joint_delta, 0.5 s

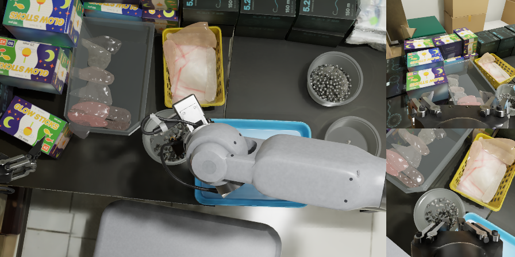R joints 0 62 -71 108 112 -34 57, 360 46 109, 24 22 -94, 66 -76 -1, 13. L joints 121 -71 -71 -137 -26 30 31, 292 328 269, 77 -21 -60, -27 -96 -1, 88. Camera 157 -4 1268, 18 3 -98, 17 -98 0

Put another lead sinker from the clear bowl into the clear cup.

R499611430360449527413499
